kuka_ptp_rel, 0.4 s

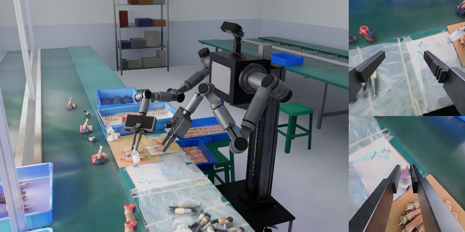R joints 153 -106 -102 -39 29 67 -37, 591 50 114, 39 56 -73, 82 -57 0, 16. L joints -128 -74 123 -123 -26 112 -32, 517 313 229, 52 -15 -84, -25 -97 1, 62. Camera 943 1614 869, -32 -88 -34, -94 34 0

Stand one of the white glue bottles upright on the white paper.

R: PTP_REL {A1 -0.44, A2 -7.62, A3 2.22, A4 3.85, A5 -7.65, A6 -3.62, A7 1.52}
R: GRIP(0.0)
L: GRIP(61.1)
